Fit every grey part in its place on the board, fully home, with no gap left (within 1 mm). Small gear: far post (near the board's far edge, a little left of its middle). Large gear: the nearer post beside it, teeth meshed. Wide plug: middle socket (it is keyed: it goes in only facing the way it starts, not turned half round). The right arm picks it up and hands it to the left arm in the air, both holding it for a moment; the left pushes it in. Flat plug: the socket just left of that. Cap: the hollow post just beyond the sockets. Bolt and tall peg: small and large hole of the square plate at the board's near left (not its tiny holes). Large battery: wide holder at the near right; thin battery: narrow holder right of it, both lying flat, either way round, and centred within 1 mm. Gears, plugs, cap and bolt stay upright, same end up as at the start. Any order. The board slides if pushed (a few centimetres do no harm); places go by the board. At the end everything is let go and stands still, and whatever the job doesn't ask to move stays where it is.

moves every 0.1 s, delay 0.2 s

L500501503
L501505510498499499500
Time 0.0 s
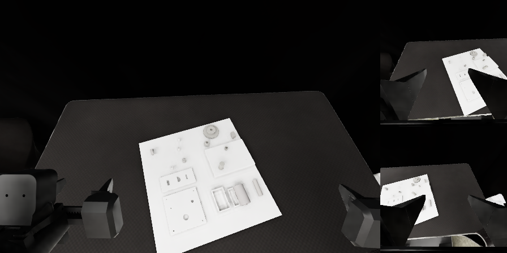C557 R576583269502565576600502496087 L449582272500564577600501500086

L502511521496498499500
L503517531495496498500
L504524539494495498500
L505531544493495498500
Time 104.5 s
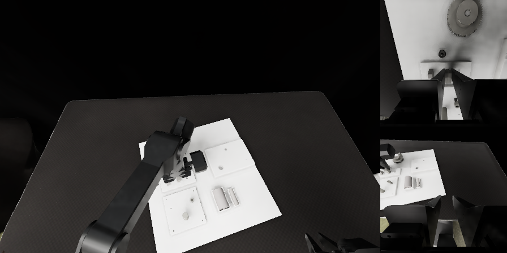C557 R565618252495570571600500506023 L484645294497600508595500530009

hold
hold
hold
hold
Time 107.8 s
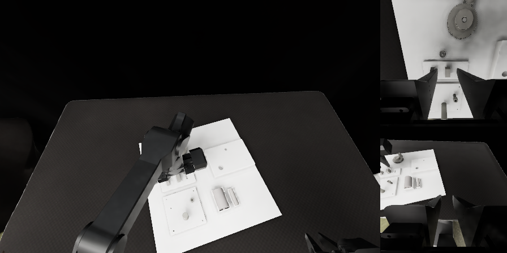C557 R565618252495570571600500506023 L484641294498600508595500531039

hold
L498498500
L493493501502501499500
L486487501505502498500
L478481499507502498500
L471477498509503498500
L466473495511504498500
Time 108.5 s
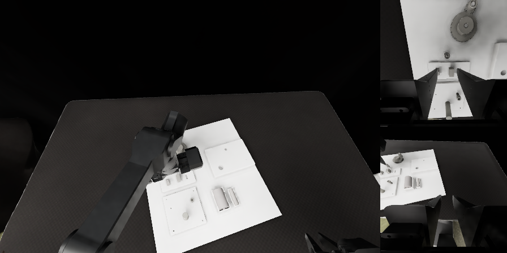C557 R565618252495570571600500506023 L480638294499599512596498529039

L462473492513505498500
L460473487514505499500
L460474482515505501500
L460477478516505503500
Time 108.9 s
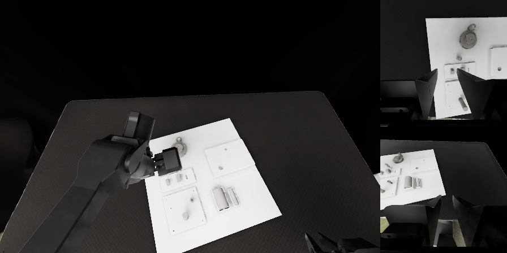C557 R565618252495570571600500506023 L466627292503596528597491523039

L462481475516505504500
L465485473515505505500
L469488473514504506500
L474491474513503506500
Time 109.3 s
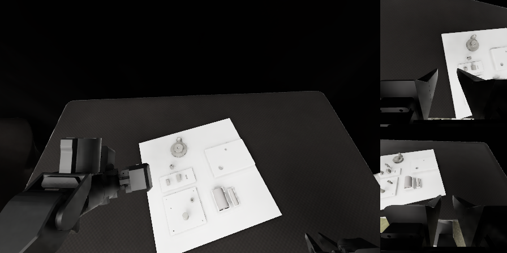C557 R565618252495570571600500506023 L450617283501587548599491514039

L478494477511502506500
L483497481509502506500
L489499485507502505500
L494499491504501503500
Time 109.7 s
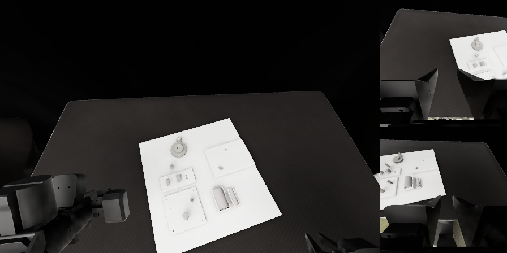C557 R565618252495570571600500506023 L440614273497578563600497509039

L498499497
hold
hold
hold
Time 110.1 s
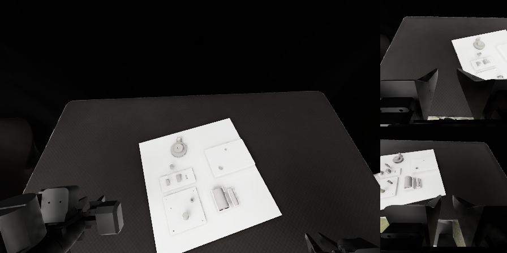C557 R565618252495570571600500506023 L438614270495575566600500508039

hold
hold
hold
hold
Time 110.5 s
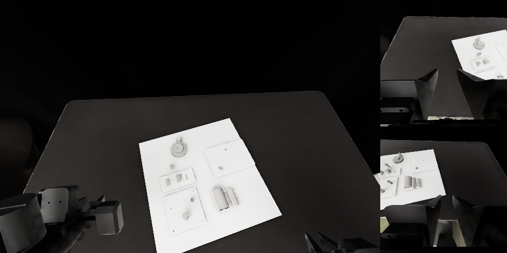C557 R565618252495570571600500506023 L438613270495575566600500508039

hold
hold
hold
hold
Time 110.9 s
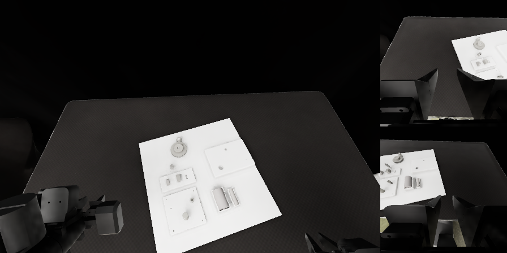C557 R565618252495570571600500506023 L438613270495574567600500508039

hold
hold
hold
hold
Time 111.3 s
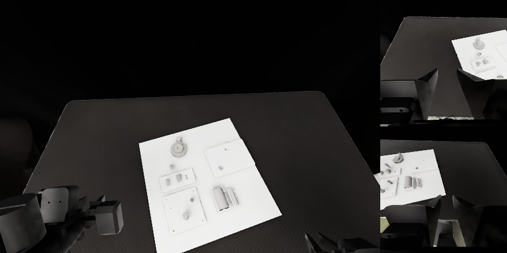C557 R565618252495570571600500506023 L438613270495574567600500507039

done
